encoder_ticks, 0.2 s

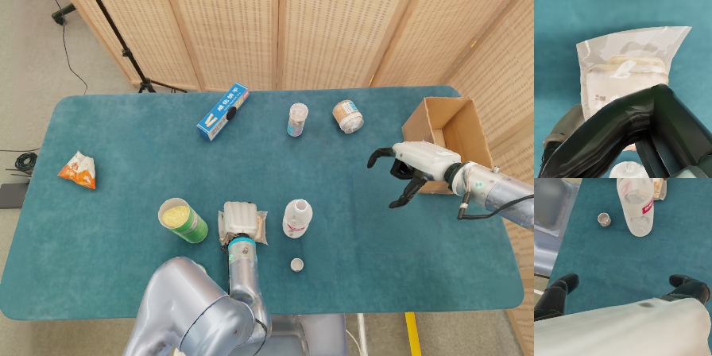R joints 34 -40 44 -91 -19 -15 -32, 434 -248 234, -29 53 -80, 95 27 -17, 91, tips -1 79 136, -7 153 141, -18 81 92, -32 81 77, -46 84 65. L joints -127 -106 14 -91 -53 66 28, 383 54 38, -5 -11 -99, 100 2 -5, 74, tips 8 79 133, 22 145 148, 26 73 91, 37 79 72, 53 79 64. Camera 221 -15 798, 37 2 -93, 1 -100 -1
2436,1588,2546,1015,1828,1873,1688,91,-1,79,136,-7,153,141,-18,81,92,-32,81,77,-46,84,65,606,845,2202,1008,1448,2798,2363,74,8,79,133,22,145,148,26,73,91,37,79,72,53,79,64

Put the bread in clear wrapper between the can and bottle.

2436,1588,2546,1015,1828,1873,1688,96,-1,79,136,-7,152,141,-18,81,92,-32,81,77,-46,84,65,605,846,2202,1010,1450,2798,2362,82,8,79,133,22,145,148,26,73,91,37,79,72,53,79,64
